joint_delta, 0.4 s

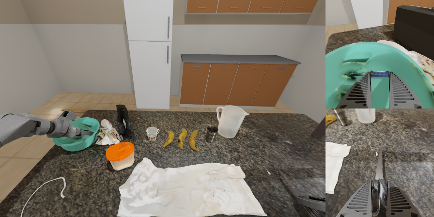R joints -142 -35 62 -131 47 -51 25, 119 -522 58, 55 5 -84, 9 -100 0, 43. L joints 53 61 14 -72 -37 37 -35, 493 490 34, 64 -22 -73, -32 -95 1, 52. Base. Camera -115 23 612, 84 1 -54, 1 -100 0

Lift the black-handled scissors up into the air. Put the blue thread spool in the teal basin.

R500500500500500500500457 L500488506513506486507515 B500500500
